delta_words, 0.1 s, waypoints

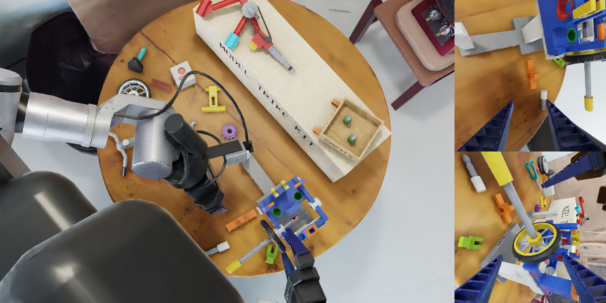R 118 1198 3, -35 46 82, 2 -87 50, 90. L -15 1203 94, 42 86 -28, 35 -44 -82, 50. Camera 1312, 0 99 16, 100 0 0

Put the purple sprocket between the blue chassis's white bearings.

R right 0 tipaway 0 open 1 L left 1 down 17 away 65 tipaway 12 cw 3 open 1
